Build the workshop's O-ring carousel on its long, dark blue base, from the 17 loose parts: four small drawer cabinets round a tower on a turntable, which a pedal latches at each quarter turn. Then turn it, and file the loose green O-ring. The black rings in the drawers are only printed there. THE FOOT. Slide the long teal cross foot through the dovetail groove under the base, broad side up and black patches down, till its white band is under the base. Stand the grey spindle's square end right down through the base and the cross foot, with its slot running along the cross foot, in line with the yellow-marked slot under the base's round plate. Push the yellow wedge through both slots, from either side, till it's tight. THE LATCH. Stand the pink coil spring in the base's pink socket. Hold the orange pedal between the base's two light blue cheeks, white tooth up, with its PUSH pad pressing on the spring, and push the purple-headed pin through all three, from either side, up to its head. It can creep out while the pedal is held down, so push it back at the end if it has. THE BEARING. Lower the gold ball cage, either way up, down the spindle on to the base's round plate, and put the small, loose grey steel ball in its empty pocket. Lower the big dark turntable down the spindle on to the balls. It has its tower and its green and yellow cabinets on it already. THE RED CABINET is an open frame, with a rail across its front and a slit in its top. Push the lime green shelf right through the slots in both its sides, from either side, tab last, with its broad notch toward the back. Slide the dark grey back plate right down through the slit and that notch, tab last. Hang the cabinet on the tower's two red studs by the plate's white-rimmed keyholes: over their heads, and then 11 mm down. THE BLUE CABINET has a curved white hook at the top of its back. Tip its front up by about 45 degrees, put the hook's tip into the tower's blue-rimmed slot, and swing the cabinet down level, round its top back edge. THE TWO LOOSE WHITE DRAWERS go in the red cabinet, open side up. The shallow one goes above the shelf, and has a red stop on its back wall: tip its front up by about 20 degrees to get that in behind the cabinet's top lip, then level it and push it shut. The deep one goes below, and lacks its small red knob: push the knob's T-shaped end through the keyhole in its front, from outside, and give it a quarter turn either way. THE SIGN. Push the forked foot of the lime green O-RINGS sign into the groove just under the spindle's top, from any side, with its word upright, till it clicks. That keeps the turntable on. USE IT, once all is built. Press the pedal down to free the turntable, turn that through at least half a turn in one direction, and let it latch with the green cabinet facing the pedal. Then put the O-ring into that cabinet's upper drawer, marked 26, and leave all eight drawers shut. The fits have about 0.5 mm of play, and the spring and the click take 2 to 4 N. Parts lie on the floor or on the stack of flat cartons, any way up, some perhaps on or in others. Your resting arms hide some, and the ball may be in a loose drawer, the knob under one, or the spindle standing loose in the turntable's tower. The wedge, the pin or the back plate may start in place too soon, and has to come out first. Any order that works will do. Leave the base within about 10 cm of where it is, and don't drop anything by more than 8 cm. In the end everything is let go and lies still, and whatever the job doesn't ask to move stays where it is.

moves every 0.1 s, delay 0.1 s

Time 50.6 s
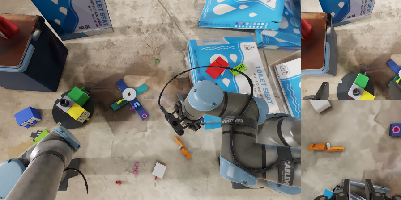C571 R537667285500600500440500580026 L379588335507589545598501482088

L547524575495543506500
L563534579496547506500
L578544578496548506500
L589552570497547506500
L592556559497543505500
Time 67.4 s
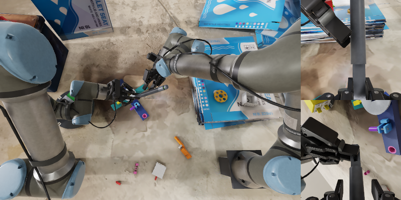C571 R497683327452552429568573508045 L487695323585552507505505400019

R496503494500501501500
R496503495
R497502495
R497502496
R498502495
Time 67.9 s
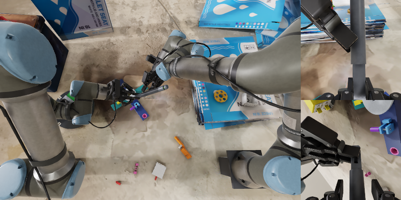C571 R496685325451552430567574507045 L487695323585552507505505400019

R498502496
R498501497
R498501497
R498501497
R498502497
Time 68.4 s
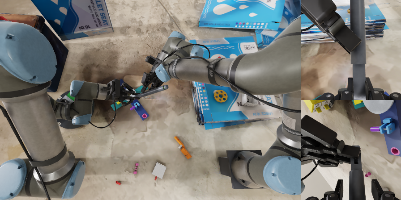C571 R495686324451552430567574507045 L487695323585552507505505400019

R498502497
R498502497
R498501496
R498501497
R498501497
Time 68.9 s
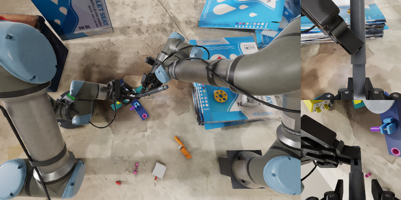C571 R494686323451552430567574507045 L487695323585552507505505400019

R498501497
R498501497
R498501497
R499501498
R499501498
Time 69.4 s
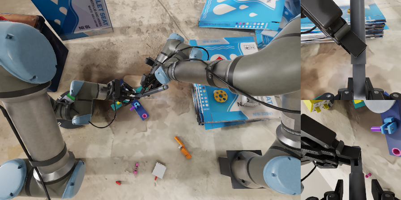C571 R494687322451552430567574507045 L487695323585552507505505400019

hold
hold
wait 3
R500499500500500500460
R500499500500500500460
R500499500500500500460
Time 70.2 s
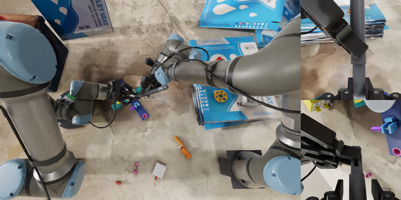C571 R494687322451552430567574507037 L487695323585552507505505400019

R500499500500500500471
R500499500500500500476
R500499500500500500476
R500499500500500500476 L500500500500500500516
L500500500500500500516
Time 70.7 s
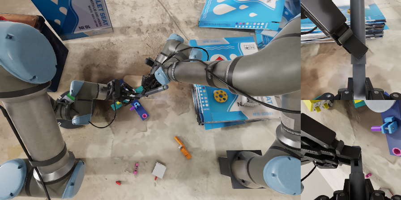C571 R494687322451552430567574507024 L487695323585552507505505400019

L500499500500500500516
L500499500500500500508
L486487499
L472475497
L472457498
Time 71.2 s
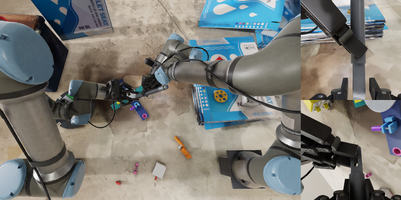C571 R494687322451552430567574507024 L484693323585552507505505400035

L482451498
L493466500
L497486500
hold
hold
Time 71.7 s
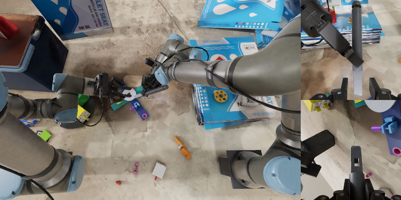C571 R494687322451552430567574507024 L478679323585552507505505400035

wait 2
L499504499499499501500
L496513497496498505500
L491526495492495511500
L486537495489492517500
L479544496488488521500
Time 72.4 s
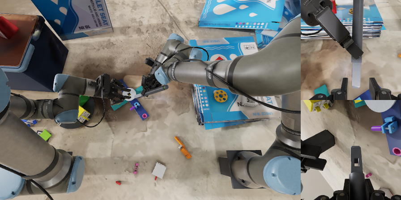C571 R494687322451552430567574507024 L476685322580560507509500400035

L473547497487485524500
L467546498488482525500
L464542500491480525500
L462536502494479524500
L463528503496480521500
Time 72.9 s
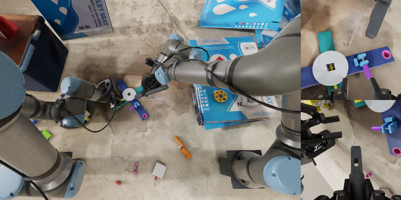C571 R494687322451552430567574507024 L462705321549586512537491408035

L467521504498482518500
L474513505500486513500
L483508503500491508500
L492503501500496503500
L498501499
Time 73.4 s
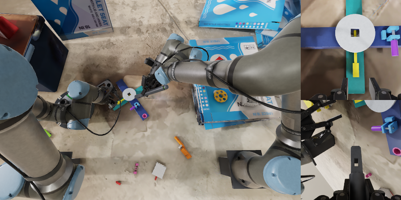C571 R494687322451552430567574507024 L450713323525595518559500419035

hold
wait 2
L502505501
L503510502
L504513503500499501500
L504513503
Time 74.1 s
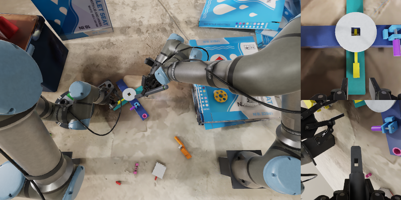C571 R494687322451552430567574507024 L450716323525595518559500420035

L504513503
L504513503
L502508502
L502507502
L502507502
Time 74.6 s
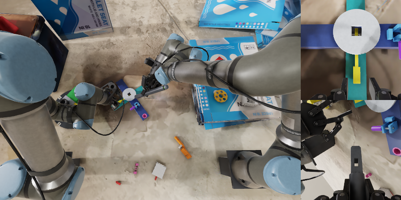C571 R494687322451552430567574507024 L452720324524595518560500420035

L503509503
L502508502
L502507502
L502507502
L502506502
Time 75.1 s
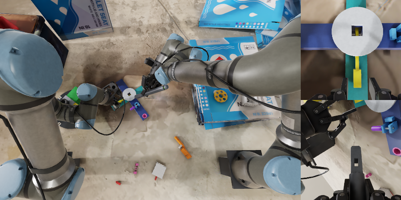C571 R494687322451552430567574507024 L453724325524595518560500420035

L501506502
L501505501
L501505501
L501504501
L501504502
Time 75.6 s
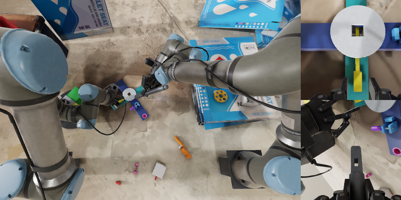C571 R494687322451552430567574507024 L453726325524595518560500420035

L501503501
L501503501
L501502501
L501503501
L501503501
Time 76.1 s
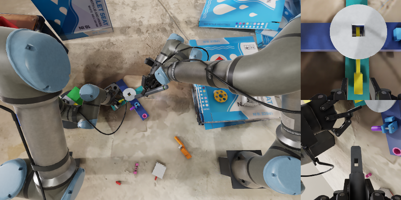C571 R494687322451552430567574507024 L454727326524595518560500420035

L501503501
L501502501
L500503501
L500503501
L500503501
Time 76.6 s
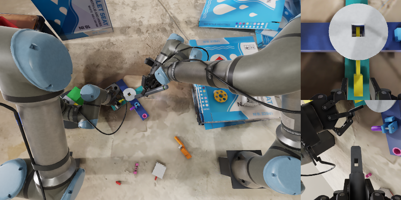C571 R494687322451552430567574507024 L454729326524595518560500420035

L501502501
L501503501
L501502501
hold
hold
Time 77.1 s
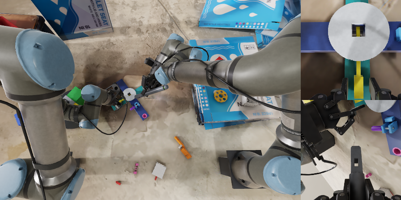C571 R494687322451552430567574507024 L454730326524595518560500420035

hold
hold
L500500500501500501465
L500499500501500501465
L500500500500500500467
L500500499500500500482
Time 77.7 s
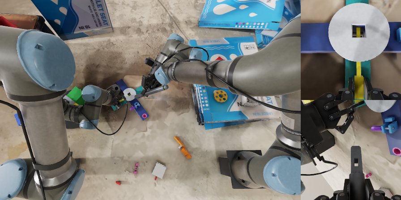C571 R494687322451552430567574507024 L454730326523595519560501420013

L500500500500500500487
L500499500500500500487
L500500500500500500487
hold
hold
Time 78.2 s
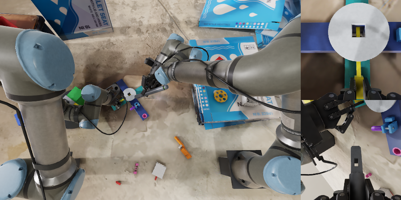C571 R494687322451552430567574507024 L454730326523595519560501420013

hold
hold
L495500496
L490500493
L487501490
L487501491
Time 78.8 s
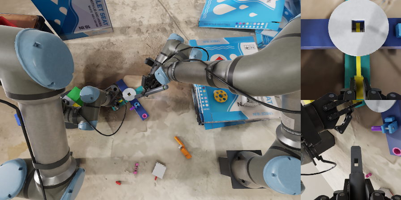C571 R494687322451552430567574507024 L452729324523595519560501420013

L492501494
L492501495
L493501495
L491501494
L492501494
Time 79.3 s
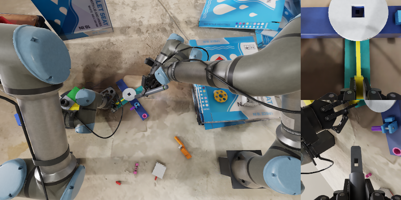C571 R494687322451552430567574507024 L448730321523595519560501420013

L492501495
L493501495
L494500496
L494500496
L495500497
